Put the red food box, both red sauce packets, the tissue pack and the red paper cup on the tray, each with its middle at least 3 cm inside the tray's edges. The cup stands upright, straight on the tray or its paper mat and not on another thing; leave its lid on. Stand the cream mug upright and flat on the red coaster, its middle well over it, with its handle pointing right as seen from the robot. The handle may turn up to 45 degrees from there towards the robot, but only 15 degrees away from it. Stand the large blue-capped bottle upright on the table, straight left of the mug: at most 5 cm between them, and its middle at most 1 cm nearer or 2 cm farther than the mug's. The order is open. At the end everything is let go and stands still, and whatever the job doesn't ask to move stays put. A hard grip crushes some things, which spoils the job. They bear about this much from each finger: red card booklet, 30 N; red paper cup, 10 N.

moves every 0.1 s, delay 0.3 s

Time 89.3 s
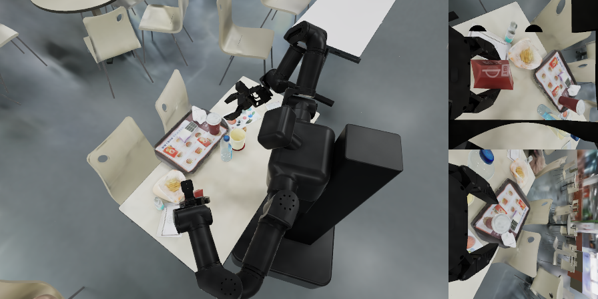C559 R497784484423564505506500600108e594675496 L464804365490589545597499523081e502724264

L493501535500493501500
L495501520500495501500
L496502520500495500500
L493502529500492500500
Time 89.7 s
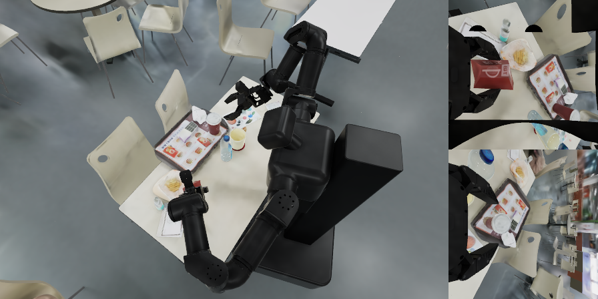C559 R497784484423564505506500600108e594675496 L462804376485589543594500533081e493723272

L493501536500492500500
L496502521500496500500
L496501521500495500500
L493502529499492500500
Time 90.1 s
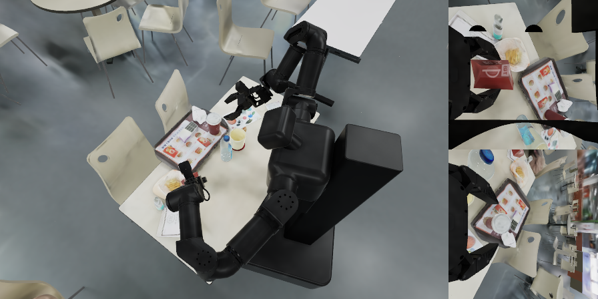C559 R497784484423564505506500600108e594675496 L460805387481589541590500543081e485723281

L494502536500492500500
L495502521500495500500
L496502521500495500500
L493501529499492500500
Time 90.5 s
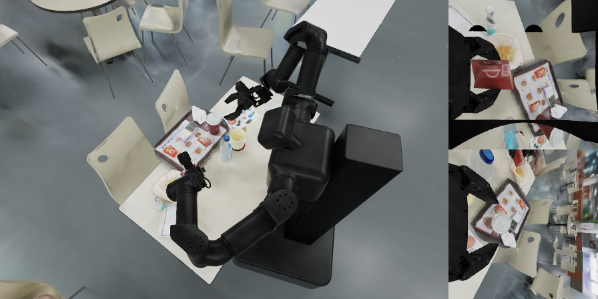C559 R497784484423564505506500600108e594675496 L457805399477589539586500551081e479723292

L495501536500492500500
L495501521500495500500
L496502521500495500500
L493501529499492500500
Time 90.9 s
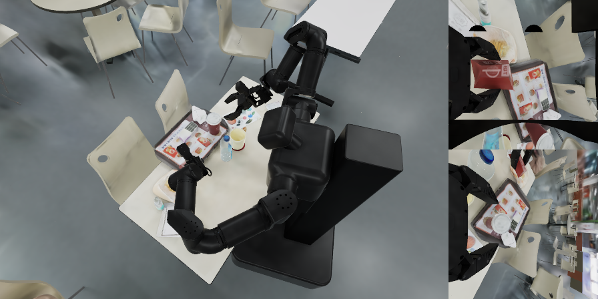C559 R497784484423564505506500600108e594675496 L455805412472589536579500561081e474724304

L496501536500492500500
L495501521500495501500
L496503521500495500500
L493504529500492500500
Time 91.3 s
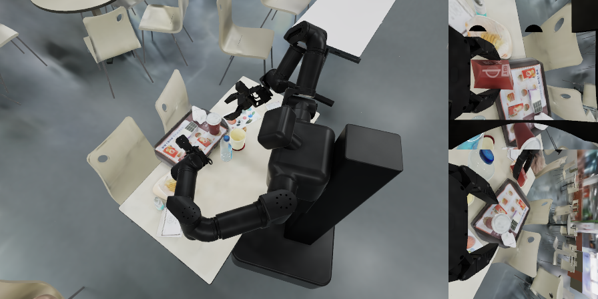C559 R497784484423564505506500600108e594675496 L453805423469589533573500569081e472726316

L495504536500492500500
L496504521500495500500
L497516511500495500500
L497530508499492500500
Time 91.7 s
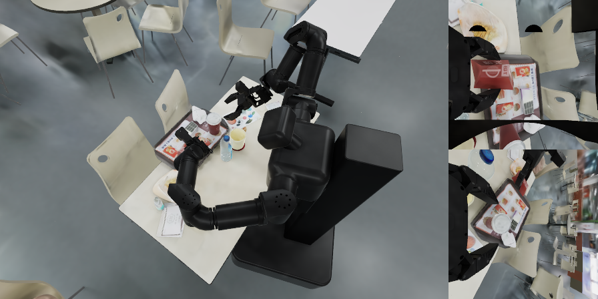C559 R497784484423564505506500600108e594675496 L451806434466589530566500575081e472728327

L501536509499493499500
L501536504499497499500
L500536500
L501530498
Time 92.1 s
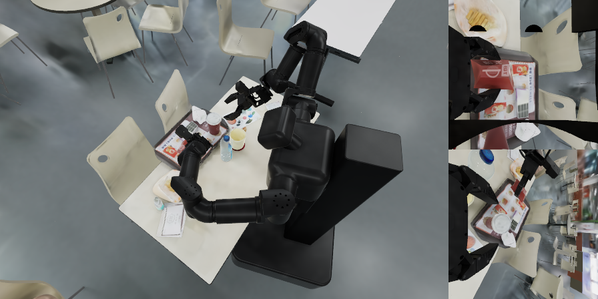C559 R497784484423564505506500600108e594675496 L450814439463589527558499581081e473733335

L502522498
L501513500
L502510500
L501506500500500501522e502508499
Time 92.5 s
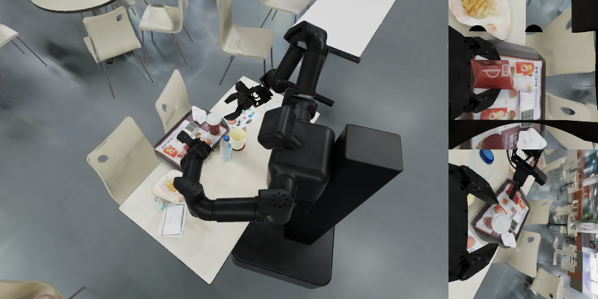C559 R497784484423564505506500600108e594675496 L449824439463589526558500582081e474739337

L501503499500500501522e501507499
L502502499500500500517
L502501500499501500507
L502502500
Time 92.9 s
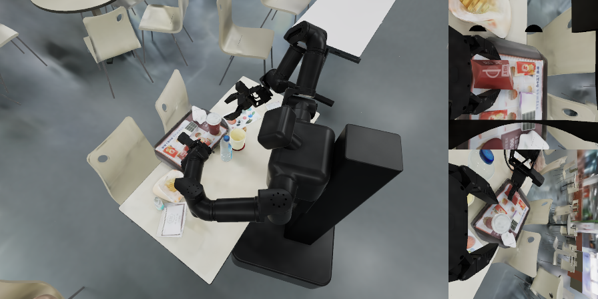C559 R497784484423564505506500600108e594675496 L449827439462589526557500582095e475741338

L502501500
hold
hold
L504494498
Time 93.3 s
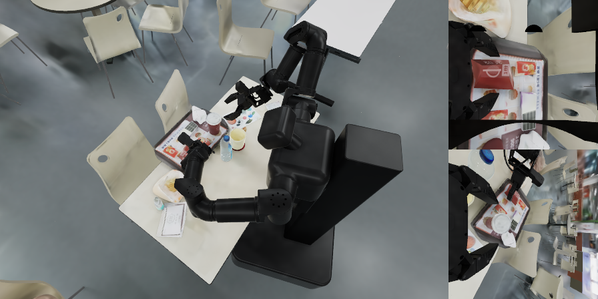C559 R497784484423564505506500600108e594675496 L449827439463589526558500582103e475741338

L506488496
L510474494501500500505
L514465492501500500505
L514455493
L512450494
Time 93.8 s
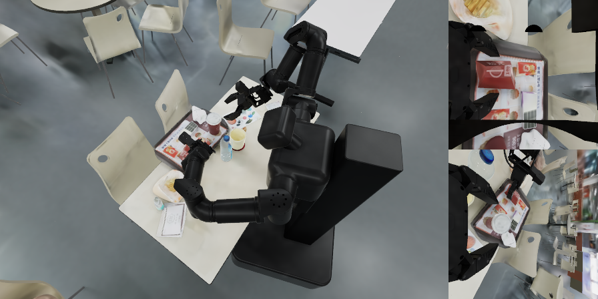C559 R497784484423564505506500600108e594675496 L451824437463589525558501582103e474740336

L506446498
L502446501
L499466502
L498488502
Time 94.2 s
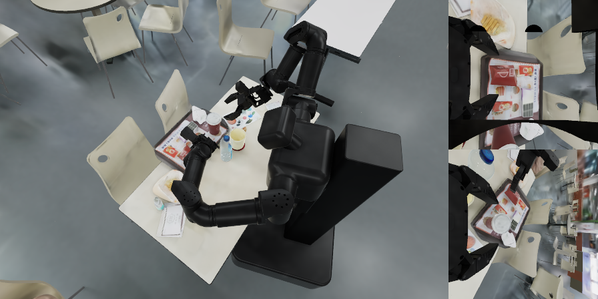C559 R497784484423564505506500600108e594675496 L457804433463590525558500582107e472732330

hold
hold
hold
hold
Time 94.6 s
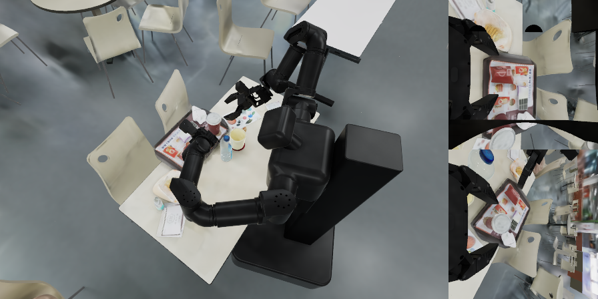C559 R497784484423564505506500600108e594675496 L456796434463589527558500582107e472727329

hold
hold
hold
hold
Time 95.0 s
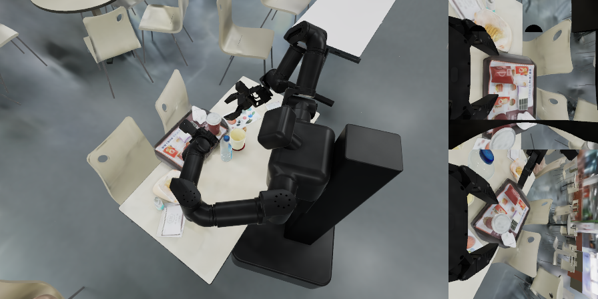C559 R497784484423564505506500600108e594675496 L456796434463589526558500582107e472727329

hold
hold
hold
hold
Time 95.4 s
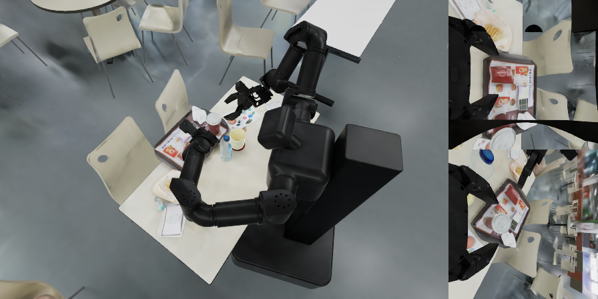C559 R497784484423564505506500600108e594675496 L456796434463589526558500582107e472727329

done
